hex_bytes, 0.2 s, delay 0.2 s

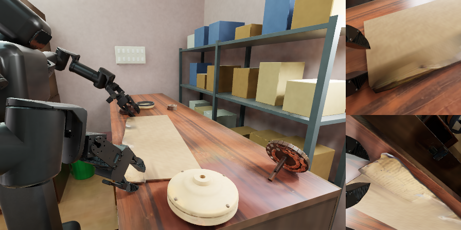R -106 327 480, 34 75 57, 31 -66 69, 41. L -248 329 1205, 65 75 -10, -73 65 21, 41. Camera 352, 0 27 96, 100 1 0

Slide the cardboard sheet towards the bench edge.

82A7DB7DF7FE80E7E494885786E7947E97F77DE932
